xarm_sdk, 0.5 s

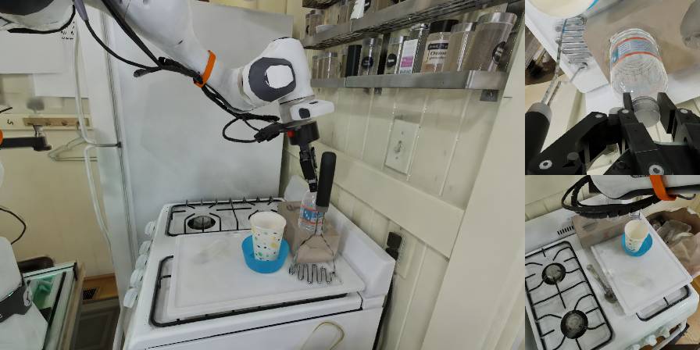R 671 -52 262, 23 -20 -95, 66 75 0, 27. Camera 259 -536 493, 45 83 -32, 89 -46 6
arm.set_servo_cartesian([671.1, -51.6, 262.2, -179.8, 17.9, 138.8])
arm.set_gripper_position(267)

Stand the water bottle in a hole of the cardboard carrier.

arm.set_servo_cartesian([677.9, -54.8, 255.3, -179.6, 18.7, 138.7])
arm.set_gripper_position(1)
